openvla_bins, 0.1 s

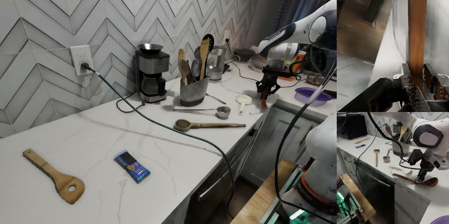R 583 -89 1015, -15 94 30, -89 -26 37, 20. Camera 468, 6 -84 -54

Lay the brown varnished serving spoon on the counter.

128 128 128 128 128 128 152
